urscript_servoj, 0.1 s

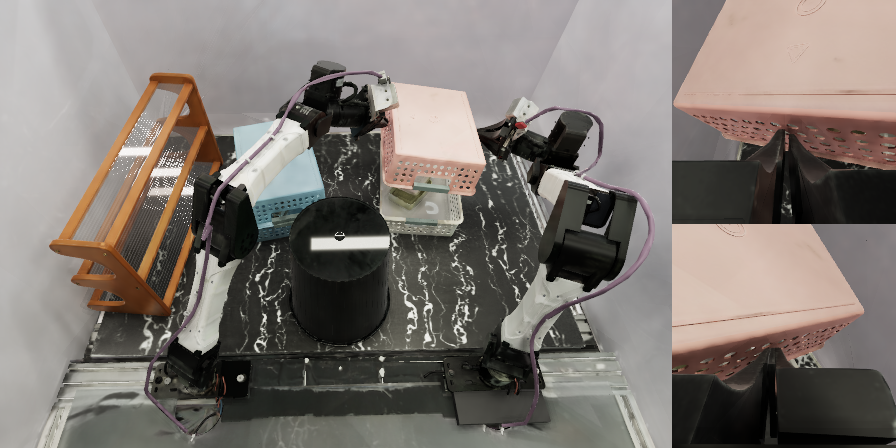R joints -21 104 67 36 -73 -26, 480 -313 248, 61 80 -2, 73 -54 43, 0. L joints -32 131 129 -21 38 42, 497 -98 271, 31 -90 -31, -89 -16 -44, 0. Camera -199 21 864, 57 0 -82, -2 -100 -1
servoj([-0.3690, 1.8147, 1.1736, 0.6259, -1.2730, -0.4470]) # right
rq_move(255) # right
servoj([-0.5578, 2.2778, 2.2533, -0.3742, 0.6615, 0.7259]) # left
rq_move(255) # left

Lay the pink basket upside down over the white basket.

servoj([-0.3292, 1.8465, 1.1317, 0.7575, -1.3439, -0.5390]) # right
servoj([-0.6390, 2.3376, 2.3263, -0.3488, 0.6306, 0.8680]) # left
